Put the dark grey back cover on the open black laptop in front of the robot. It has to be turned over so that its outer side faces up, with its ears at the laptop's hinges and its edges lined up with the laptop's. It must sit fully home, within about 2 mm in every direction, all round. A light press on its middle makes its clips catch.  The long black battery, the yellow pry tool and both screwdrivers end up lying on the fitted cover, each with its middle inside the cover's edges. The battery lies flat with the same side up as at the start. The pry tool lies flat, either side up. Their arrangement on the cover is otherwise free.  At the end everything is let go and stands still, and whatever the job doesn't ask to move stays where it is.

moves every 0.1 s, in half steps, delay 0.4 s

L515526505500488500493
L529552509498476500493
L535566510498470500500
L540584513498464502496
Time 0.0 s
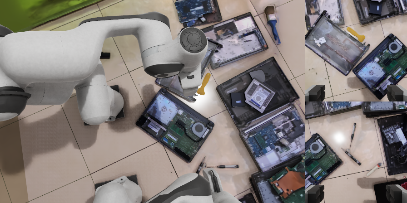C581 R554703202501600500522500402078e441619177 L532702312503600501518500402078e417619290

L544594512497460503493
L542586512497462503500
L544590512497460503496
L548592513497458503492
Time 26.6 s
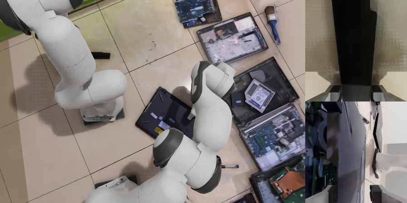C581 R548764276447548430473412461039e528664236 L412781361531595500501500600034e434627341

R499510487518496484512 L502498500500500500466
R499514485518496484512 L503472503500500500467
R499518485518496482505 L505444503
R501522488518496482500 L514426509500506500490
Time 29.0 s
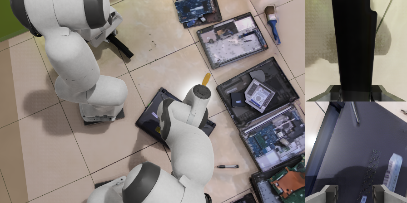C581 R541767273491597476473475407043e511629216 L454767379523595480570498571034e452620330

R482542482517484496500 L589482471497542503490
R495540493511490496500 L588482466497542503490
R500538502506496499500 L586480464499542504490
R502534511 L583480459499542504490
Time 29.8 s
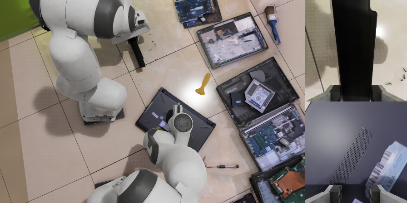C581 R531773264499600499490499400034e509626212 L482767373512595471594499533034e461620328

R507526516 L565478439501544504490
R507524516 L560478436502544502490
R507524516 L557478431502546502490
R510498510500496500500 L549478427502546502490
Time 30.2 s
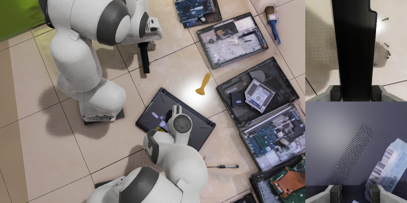C581 R530775264499600500491500400034e510627214 L494767366505595469599499512034e466620326

R511472505500492500500 L546476424503546505490
R520462486500482500500 L540476423503546505490
R528454467498474500500 L538476421503548505490
R536462440498464498500 L535476420503546503490
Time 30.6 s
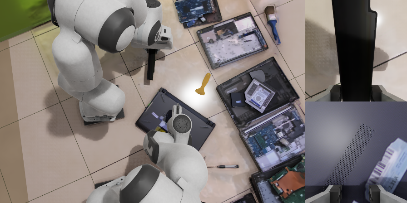C581 R530775264500600500490500400034e510628214 L506767358499595468599498490034e470620324

R536472422498456498500 L533476419503548503490
R534482411498450500500 L531476419505548503490
R533488409498448500500 L529476418505548503490
R532490411498446500500 L513476443505534503490
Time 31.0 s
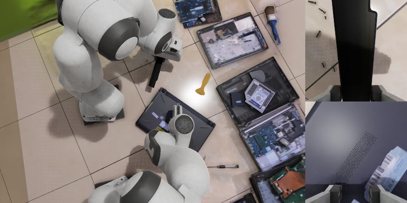C581 R533772263499600501499501400034e510626210 L515767347491595469595498468034e473619321

R534490413500444498500 L497478469505520503490
R533490417500444498500 L483480492505510503490
R533490417502444498500 L477480503505506505490
R533490417502444498500 L476480505505504505490
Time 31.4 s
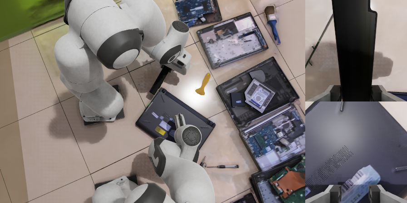C581 R538771251499600500522500402034e510624203 L523766334485595471585497448034e476619317

R533490417502444498500 L478480505505504505490
R533490417502444498500 L483482504505502503490
R533492417500444498500 L487486503
R533494417501446496500 L494490501
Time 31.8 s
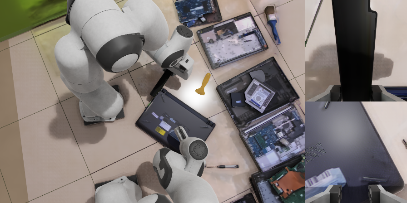C581 R543771239499600499547500412034e511623196 L524766331484595472582497443034e476619315

R533496417501448496500 L498496498
R532500421500454498500 L503502497
R529502427500460498500 L505504497
R526504438502468498500 L505506497
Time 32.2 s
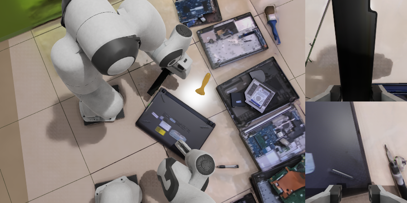C581 R549770227499600499568501427034e512622189 L521763332482595474581499441034e474618313

R521508451502476498500 L504506499
R517512461502482500500 L504506501
R515514471502488500500 L502506500
R514516476502490500500 L502506500
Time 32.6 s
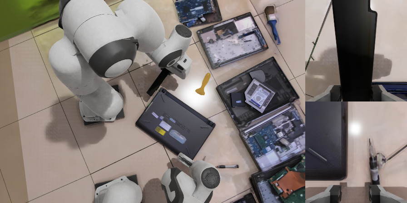C581 R553771215499600499582500443034e513622184 L521763332482595475581500442034e473617312

R515516479502492500500 L504504501
R519516480502492500500 L504504501
R520516482502492500500 L505502503
R520516482502492500500 L505502503
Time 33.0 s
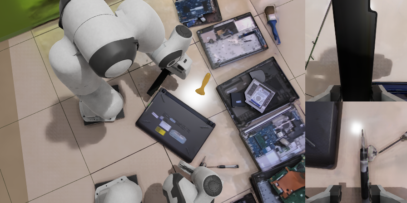C581 R555771210500600499586500449034e513622181 L521763332482595475581500442034e473617312

R518514486502494498500 L505500503
R517510489
R514508493e517512481
R513508497e514510483
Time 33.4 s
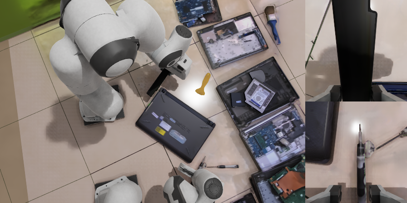C581 R556772207499600499587500451034e515623180 L521763332482595474581500442034e474617312

R513506499
R512506501
R510506502
R507504504
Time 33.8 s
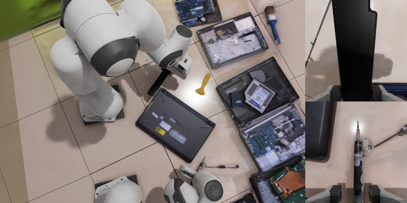C581 R556773205500600499588500453034e516624179 L522763332482595474581500442034e474617313

R504504501
hold
hold
hold
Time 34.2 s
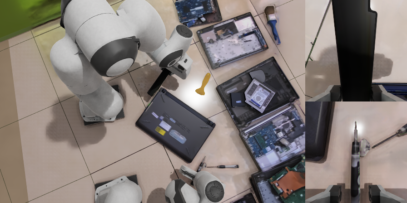C581 R557773205500600500589500454034e517625178 L522763332482595474581500442034e474617313

hold
hold
hold
hold
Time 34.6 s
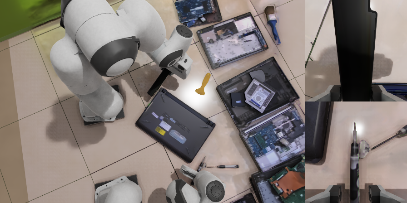C581 R558774206500600500588500453034e518625177 L522763332482595474581500442034e474617313

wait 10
R498512500 L494502470
R496526499 L491504441
R498538500 L488506415
R501542504 L488502397
R504542509505502503500 L490498391
R506538510505502503500 L489494395
R506532510508500502493 L488494397
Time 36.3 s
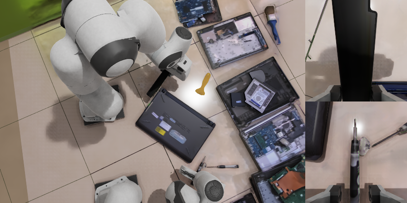C581 R557775204501600498589499454034e518626178 L521764329481595474581500441034e474617312

R506526510506500501493 L486494398504496499490
R504522509506500501495 L485494402504496499490
R504518509 L486494400504496499490
R504516509506500499496 L486494400504494499490
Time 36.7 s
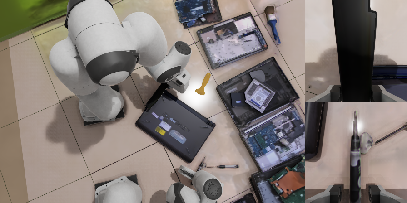C581 R557778204500600497589499454033e521628179 L519766314481595474580499440034e475617308

R503514507 L485496402504494499490
R503514507506500501494 L485502402
R503514507 L485510402
R503510505 L488510426
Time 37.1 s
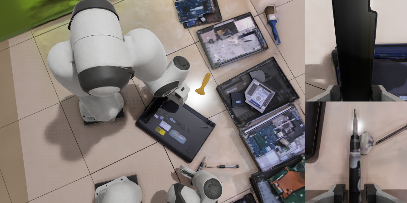C581 R557779204500600497589499454026e523629179 L518767300481595474580499440034e475616302

R503506505 L491526441
L494544454
R500498500500500500495 L495546466498494502490
R500496498500500500495 L496542472497494503490
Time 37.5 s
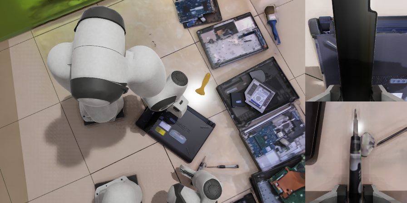C581 R557781205500600499589500454020e525630180 L516767286482595475580500440034e476616297

R498496498500500500493 L501528478495494503490
R498496498 L506516481495494503490
R498496498500500500491 L509508486498494502490
R496496499500500500492 L509504488
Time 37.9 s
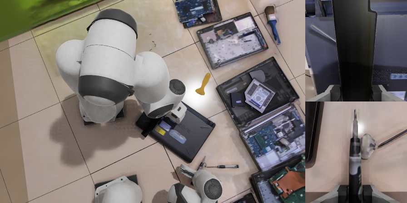C581 R558782205499600500588501453016e526631180 L514771282483596477579500439034e481618298

R496468501500500500492 L508502490498496500518
R495440503 L506502491498496502518
R493420515 L504502491498496502518
R486408517494502499490 L502502492e505502489
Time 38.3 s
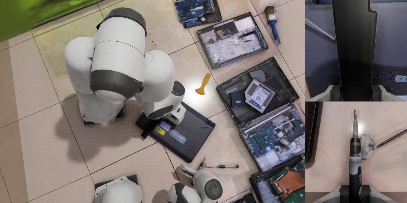C581 R558782205499600500588501453014e525631179 L514774280482595476580500440034e486620300

R476418535492504498490 L505482497500498500500e473486475
R466430552490504498490 L511460505
R467450546490504500490 L512452509
R467468554492506500490 L525450526503500497500
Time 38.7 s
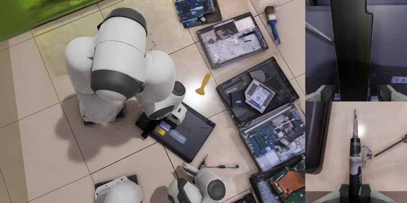C581 R559776209499600504588503452014e521628178 L515774280482595475581500441052e486620300

R470480559492508500490 L534454539507498495500
R472488568493510503490 L539460544509498496500
R472494580493512503490 L548470550509496498500
R474496588493512503490 L557480556511496498500
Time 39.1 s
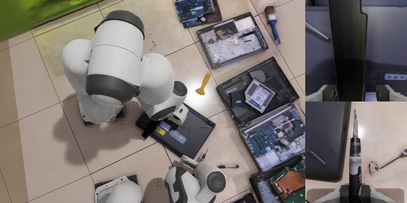C581 R557767218500600503587501451014e511621181 L517771279483595475581499442050e483619297

R480500590494512501490 L561486559511496498500
R483506595494514501490 L566492562511496498500
R485512595493514503490 L566498562509494498500
R485518593493512503490 L566502560509494498500
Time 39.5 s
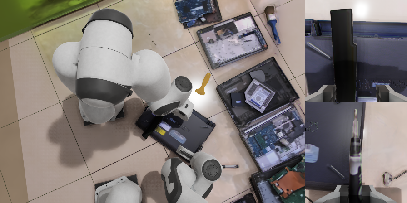C581 R553765229500600503586502449014e509620185 L524767285487597478583498444050e479617297

R494518564495510503490 L570506563509494498496
R500516535496506501490 L574508564511496498500
R506514510496504501490 L573508559511496498500
R509510498494504501490 L575510558511496496500
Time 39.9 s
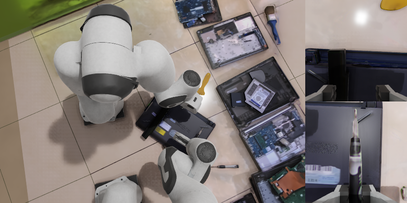C581 R549764243500600502583501444014e510621191 L535765293491598483584498446050e480618300

R507508497494504501490 L575510558511496496500
R504506499494502499490 L570510555511496498500
R504506501 L571514557511496498500
R502504500 L575516560513496499500
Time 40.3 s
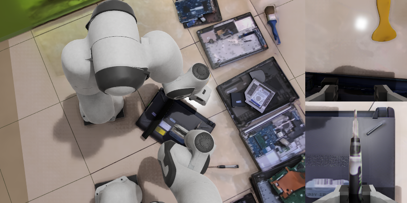C581 R548766249500600502582502443014e513623194 L545765303494599488586498448045e485620304

L566516554511496498500
L566520554511496498500
L558524550508496500500
L555524547508498500500
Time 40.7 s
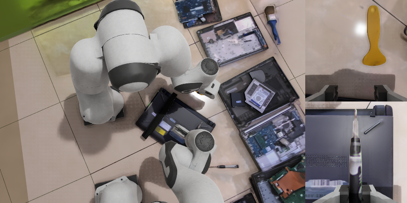C581 R549766249500600500581500442014e514623194 L556766311498600493587498451045e490623306

L541520536506498501500
L534522530506500501500
L527520525
L523518524
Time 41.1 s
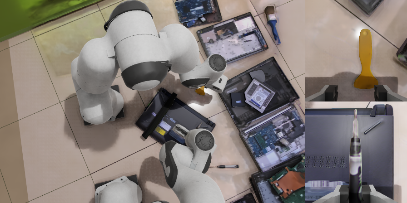C581 R549767249500600500581500442014e514624194 L565768318500600496588498453045e496627308

L520516521
L516514520
L514512520
L514512520
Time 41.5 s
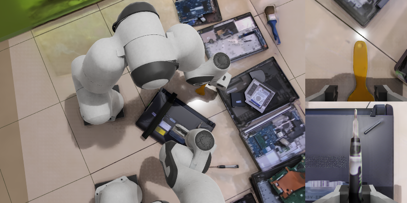C581 R549767249500600500581500442014e514624194 L571772321501600498588499453045e500631309

L514512520504500501500
L510508519
L507504516
L503500513
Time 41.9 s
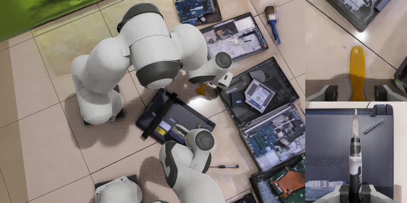C581 R549767249500600500581500442014e514624194 L573774323501600498589499454045e503634310

L502498511
L502498511
L500498508
L501498506
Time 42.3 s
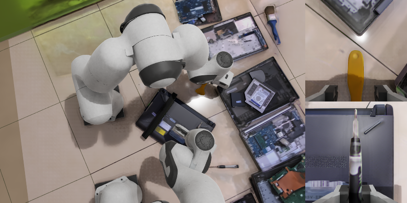C581 R549767249500600500581500442014e514624194 L574775324500600498589499454045e505635311

hold
hold
hold
hold
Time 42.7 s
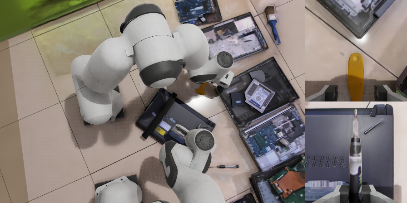C581 R549767249500600500581500442014e514624194 L575775325501600500589499454045e505635311

R500524500 L498510500
R500550500502502500490 L498520500500502502500
R500554502 L498530500
R498550510505504505490 L500536500
R501538515505502505490 L502532500
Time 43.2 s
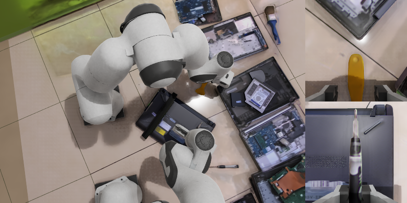C581 R549767249500600499581500442014e514624194 L575775325501600500589499454045e505635311

R504526517505502503490 L504524501
R504518517 L506516501
R505512515 L508512502
R503510513503502503515 L508508502
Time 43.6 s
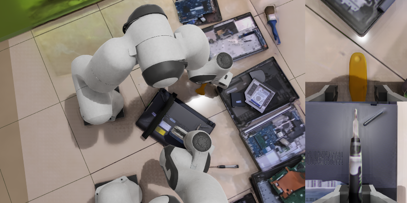C581 R548772247501600498582498442014e517626196 L574779325498600500588501453045e506637312

R503510513503502503515 L506506499
R502510511503502503514 L506506499
R500510510 L504506499
R506482501502506502500 L504506499
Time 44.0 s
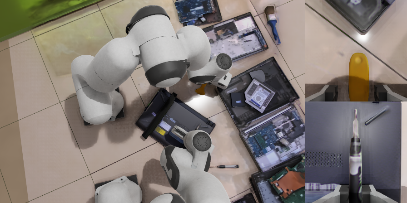C581 R548773247501600499582499442014e519627197 L574781325498600499588502453045e508639312

R512454494500510502500 L504504499
R530442478500520500500 L506504499
R547440457496526499500 L506504499
R560454436494534499500 L506506499
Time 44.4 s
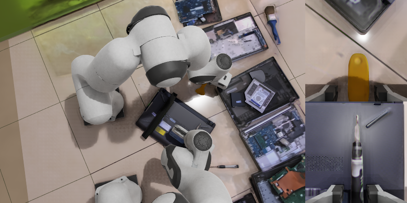C581 R549774249500600500581500442029e520628196 L574782325498600499588502453045e508639312

R566470425492540500500 L504506501
R547480439494530501500 L502506500
R550488442494534501500
R554490442495540503500 L502504500
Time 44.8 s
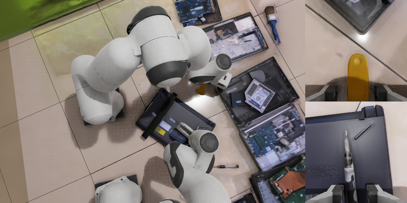C581 R554769249500600503573503432029e519626193 L574782325499600499588501453045e509640312

R541490454495532503500 L502504500
R550492450495536503500 L502504500
R557494447495542503500 L502504500
R545496457495534503500 L502504500
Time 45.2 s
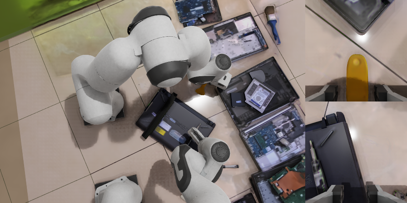C581 R563767241501600503560502420029e517625189 L574783325499600499588501453045e509640312

R551498454497536503505 L502504500
R556502451499540506505 L502504500
R544500461499532506500 L502504500
R551504456499534506500 L502504500
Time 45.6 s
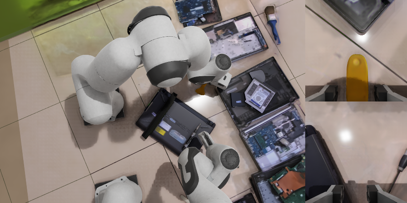C581 R572766234502600502544501410029e518626187 L574783325499600499588501453045e509640312

R558508454499538506500 L502504500
R562514451499538504500 L502504500
R560518454499532504500 L502504500
R550520460499526504500 L502504500
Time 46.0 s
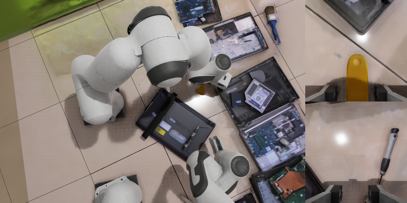C581 R580766228502600501528501404032e521627186 L574783325499600499588501453045e509640312

R539520472499520506500 L502504500
R529518480499514506500 L502504500
R524514485499510504500 L502504500
R519512488499506504500 L502504500
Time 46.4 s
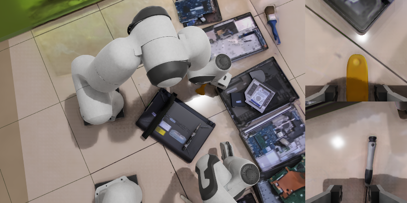C581 R589768221502600501512501401032e524630184 L574783325499600499588501453045e509640312

R515508489499504504500 L502504500
R514506491e506506508 L502504500
R514504491499504504500e506506510 L502504500
R514504493 L502504500
